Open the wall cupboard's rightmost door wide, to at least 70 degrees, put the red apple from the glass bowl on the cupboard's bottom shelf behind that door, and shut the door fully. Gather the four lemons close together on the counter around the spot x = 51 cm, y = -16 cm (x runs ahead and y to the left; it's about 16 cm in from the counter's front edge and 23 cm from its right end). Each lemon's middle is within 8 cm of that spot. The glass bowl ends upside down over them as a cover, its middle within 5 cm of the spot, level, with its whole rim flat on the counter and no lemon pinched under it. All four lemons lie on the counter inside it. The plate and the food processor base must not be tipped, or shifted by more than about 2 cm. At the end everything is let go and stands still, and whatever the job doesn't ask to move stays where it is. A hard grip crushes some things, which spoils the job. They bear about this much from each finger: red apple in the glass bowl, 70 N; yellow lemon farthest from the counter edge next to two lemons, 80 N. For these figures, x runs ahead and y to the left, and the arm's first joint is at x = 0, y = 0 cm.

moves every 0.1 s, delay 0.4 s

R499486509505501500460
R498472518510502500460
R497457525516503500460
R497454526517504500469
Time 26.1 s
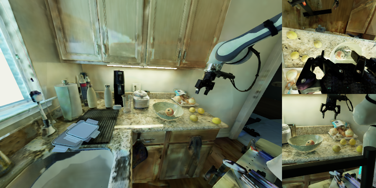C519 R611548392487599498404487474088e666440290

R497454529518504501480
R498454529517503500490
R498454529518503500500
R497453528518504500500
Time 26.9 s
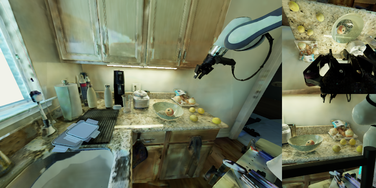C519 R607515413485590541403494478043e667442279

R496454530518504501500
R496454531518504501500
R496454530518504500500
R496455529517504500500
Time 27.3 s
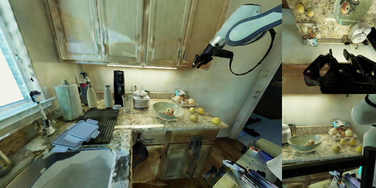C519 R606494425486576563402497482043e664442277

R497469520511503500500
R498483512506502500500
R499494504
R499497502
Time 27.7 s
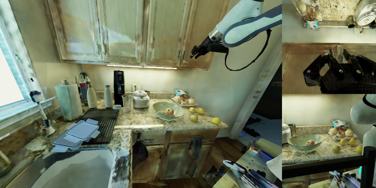C519 R604475437489557581401499487043e657442278

hold
hold
hold
R498502515
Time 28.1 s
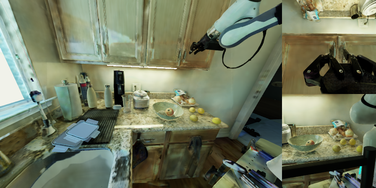C519 R603468441491550586401500489043e653442280

R497504530
R496505538
R496502534
R496499524
R497499520
R498501518
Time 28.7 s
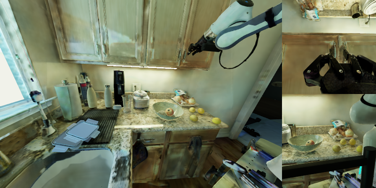C519 R602470448491551586401500489043e652441286

R498501514
R498500508
R499500506
R499500506
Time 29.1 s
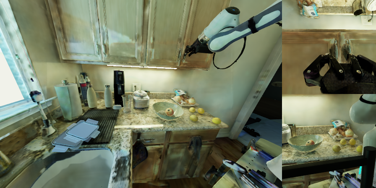C519 R601470459491550586401500489043e651440297

R500500508
R500500508
R499499508
R498500507
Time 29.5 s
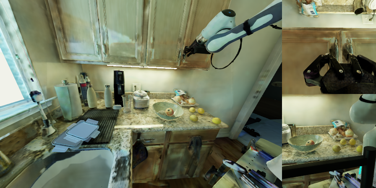C519 R600470462491550586401500489043e651440302

R499500504500500500460
R500500501500500500460
R500499499500500500460
R500499499500500500470
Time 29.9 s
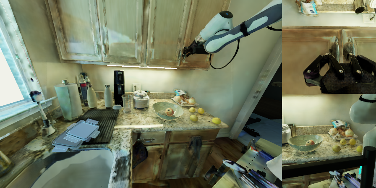C519 R600470466491550586401500489043e651440305

R500499499500500500480
R499499499500500500486
R499499499500500500486
R499499499500500500486
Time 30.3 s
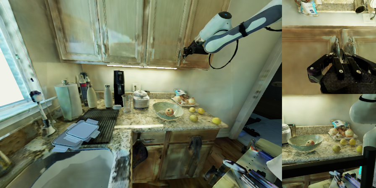C519 R600470466491550586401500489016e651440306

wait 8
R500499491500496500490
R502499482500493500490
R505499470501489500490
R507499465501488501490
R508499464501487501490
R510499465500487501490
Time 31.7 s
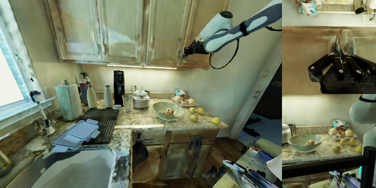C519 R600470464489551585401500487013e652440304

R512499466500487501490
R512499467500488501490
R515499467500488500490
R516499468500487500490
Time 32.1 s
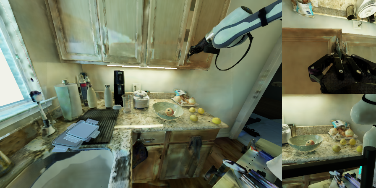C519 R604470451475550582405500470013e660440292

R517499468500487500490
R519499470501487501490
R521499471501488501490
R522499471500487501490
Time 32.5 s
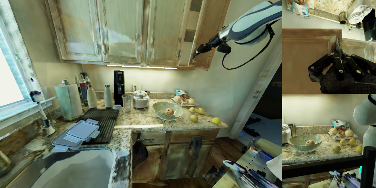C519 R610470437461551577411500454013e676443282

R524499472500487500490
R524499474500488500490
R524499475500488500490
R526499477500488500490
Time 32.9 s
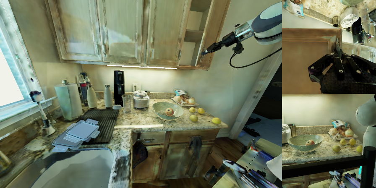C519 R618470425447550568421500439013e695451275

R528499477500487500490
R528499478500488500490
R529499480500488500490
R530499482500488500490
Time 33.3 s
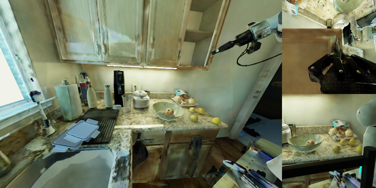C519 R628470415436550558433500426013e708462268

R531499482500487500490
R532499484500487500490
R532499486500488500490
R532499487499488500490
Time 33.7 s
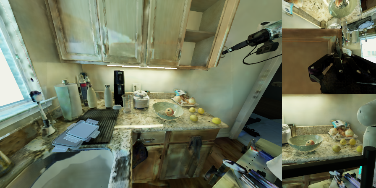C519 R641470406426550546447500415013e717472265

R533499489499488500490
R531499491499489499490
R526499493499490499490
R520499495500493500490
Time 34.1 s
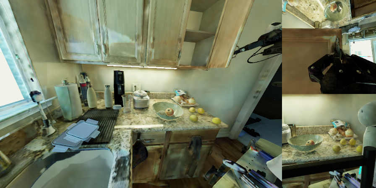C519 R654470400419549532463500407013e723479267

R512499497500496500490
R510499498500497500490
R510500498499497499490
R512500498499496500490
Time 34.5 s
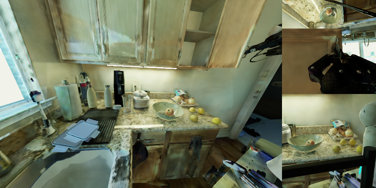C519 R666470396415550519478500402013e728481272

R510500498499497500490
R507500499499498500490
R507500499499498499490
R508500499499497499490
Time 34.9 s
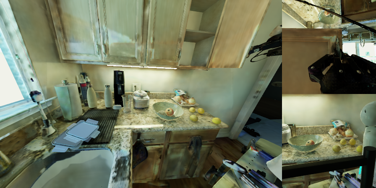C519 R670470396414550515483500401013e729482275

R508500499
R504500499
hold
hold
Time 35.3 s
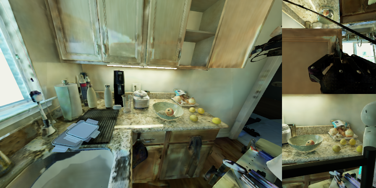C519 R673470395414549512487500401013e730483277

hold
R500500500500500500522
R500500500500500500522
R500500500500500500521
R501504501499500499512
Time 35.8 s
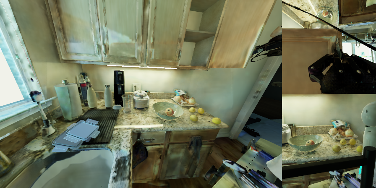C519 R675470395414550510489500401013e731483278

R501504501
R500502501
hold
hold
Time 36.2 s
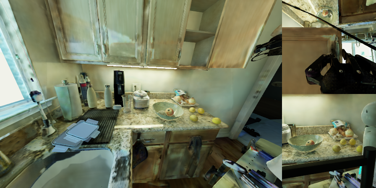C519 R675469395414550510488500401034e731483278

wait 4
R513505498
R525510496
R523518487500501497500
R511522479499502494500
R494524475498504491500
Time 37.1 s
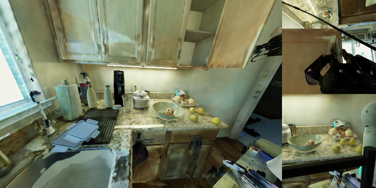C519 R675471395414550510488499401035e731483278

R488523474498505490500
R485522475499505490500
R483523477498505491500
R483523477498505491500
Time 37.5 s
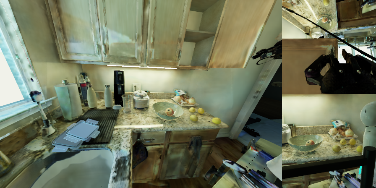C519 R682478390417555511487499401035e730485273

R483523478498504491500
R481522480499504490540
R479523482499504491540
R477523484498504491540
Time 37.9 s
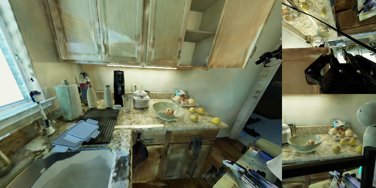C519 R677487380427567514480498402035e723485259

R476523487498503492540
R475522490498503492530
R473522492498503493520
R472522494499503493511
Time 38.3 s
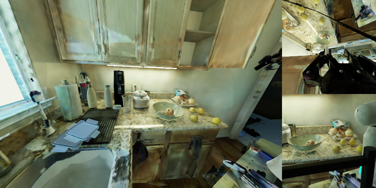C519 R669497372438577515475499403052e716486250

R472521496499502494500
R471521496498502494500
R470520497498502494500
R469519498498502494500
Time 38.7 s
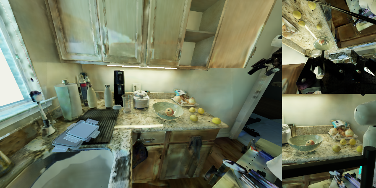C519 R659506367448584514472499404087e711485245

R470520499498502494500
R471520500498501495500
R470520501498501495500
R470520501498501495500
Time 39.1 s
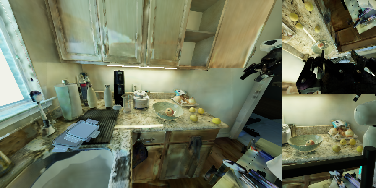C519 R648515365457589513470499405088e709483245

R470521504499501495500
R471522507499501496500
R473522508499501496500
R474522511499500496500
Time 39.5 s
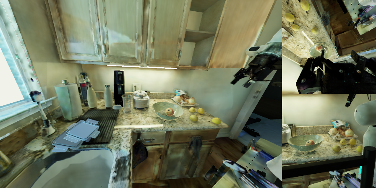C519 R636523365465593511469499405088e707477249

R474521514499499497500
R475522516499499498500
R477520519499499498500
R479520520499498499500
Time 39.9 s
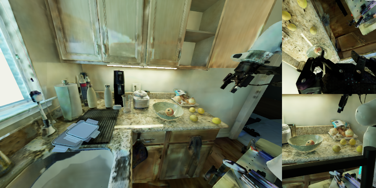C519 R625532367471595510468500405088e705466257

R480520521
R481520523500498500500
R483519524500497500500
R483519525499497500500
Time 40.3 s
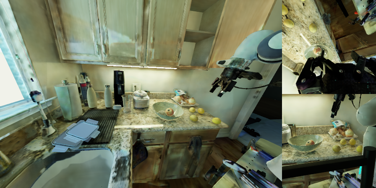C519 R615541374475597508471501404088e698453271

R483519526499497500500
R482519525500497500500
R483519524500497501500
R484520525500497501500
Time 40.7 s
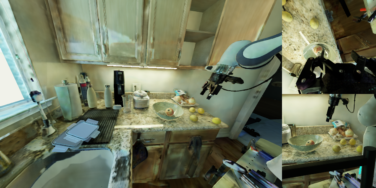C519 R608549383476597507474500403088e688445287

R484520526
R483519525500498500500
R482519525500497500500
R483519525499497501500
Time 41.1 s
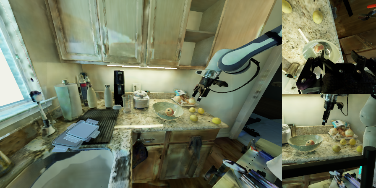C519 R601558393476597506479500402088e675440302

R483519526499497501500
R484520525500497500500
R483519525500497500500
R483519524499498501500
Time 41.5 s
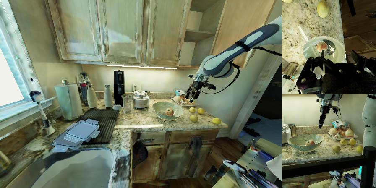C519 R594566403476597505483501401088e660441313

R483521524499498501500
R484522522499498501500
R486521519500498500500
R490513513
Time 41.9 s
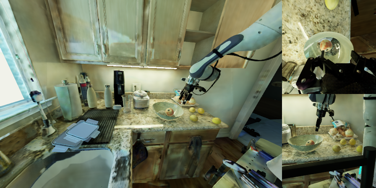C519 R587574413477597504488501401088e643445322

R493511508
R494511505
R495514506
R495512506
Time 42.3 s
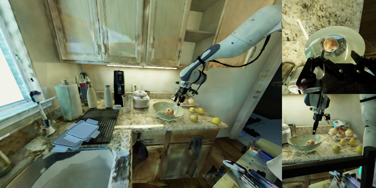C519 R581583421477597503491501400088e630452330

R496508504
R497506503
R497506503
R497507504
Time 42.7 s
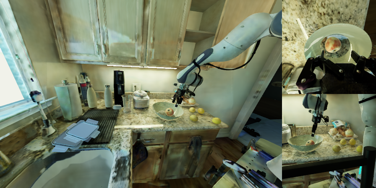C519 R579588424477597502491500400088e626455333

R497507504
R498505503
R499502501
hold
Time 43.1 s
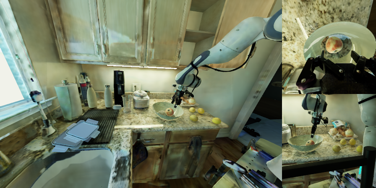C519 R578590425477597502491500400088e624457334

hold
hold
R496514500
R492529500
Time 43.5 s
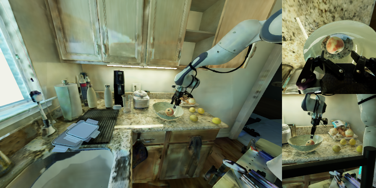C519 R577592426477597502491500400088e622459336

R492533502
R494525503
R494514502
R496515501
R496517502
R496514502
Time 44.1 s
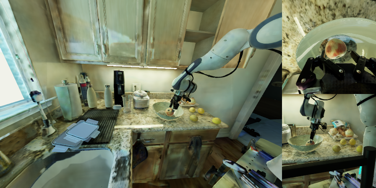C519 R575602425477597502491500400088e618464339

R497505501
R499505501
R499506501
R498509501
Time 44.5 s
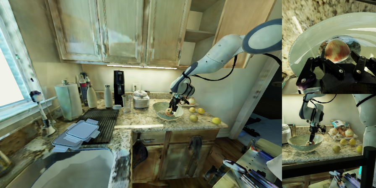C519 R573609426477597502491500400088e616468342

R497508501
R497507501
R499506501
R500503501500500500460
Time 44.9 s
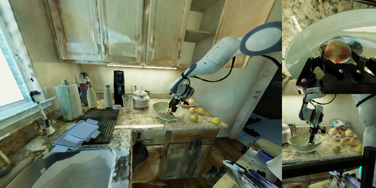C519 R572611426476597502491500400088e615470343

R500501501500500500460
R499500501500500501460
R500500500500500500460
R500500500500500500460
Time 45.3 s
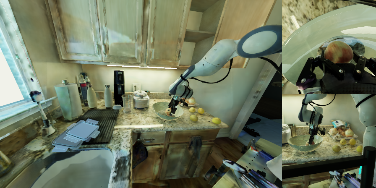C519 R572613426476597502491500400086e615471344

R500500500500500500460
hold
hold
hold
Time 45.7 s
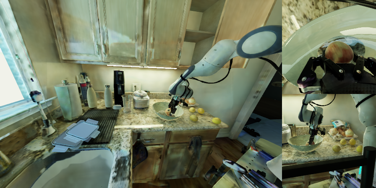C519 R572614426476597502491500400082e615471344

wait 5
R501483498
R502466495
R503446491
R504440489
R508442492500503500490
R511444495500506501490
R516446500502510502490
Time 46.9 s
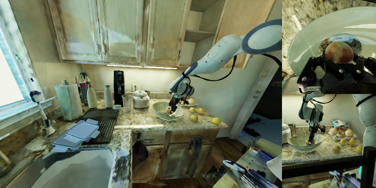C519 R572605425476597503491501400082e618466341

R520448503503514503490
R522455506504517504490
R521460507504518505490
R521462509504518504490
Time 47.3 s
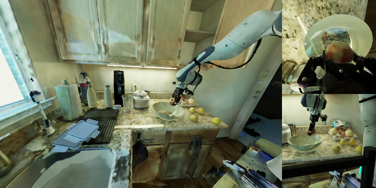C519 R575581424474596505484501401082e629453331

R520462508504517504490
R520461508504517505490
R521462508504518505490
R522462509504518504490
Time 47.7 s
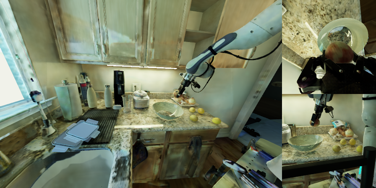C519 R583562428470594517460504409082e643445323

R521461509504518504490
R521460509504518504490
R522460510504518504490
R522456512504517504490
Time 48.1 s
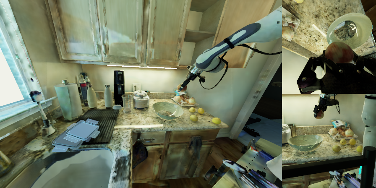C519 R592546432470590530437504423082e656441316

R523454513505517505490
R524450516505516504490
R524451517505515503490
R522451520505512502490
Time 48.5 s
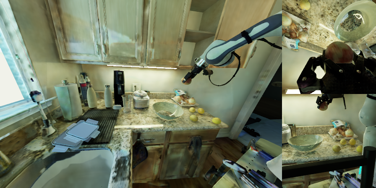C519 R601529437473586543418503442082e666440309

R521450522506510502490
R521451522506508502490
R521451523506507501490
R518455526505506501490
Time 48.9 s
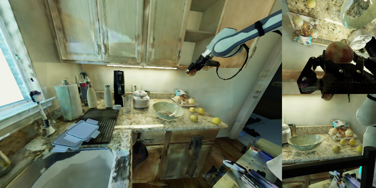C519 R610509445479581554407501463082e669440303

R515459530504505501490
R510474534503504501490
R506485534
R501496535
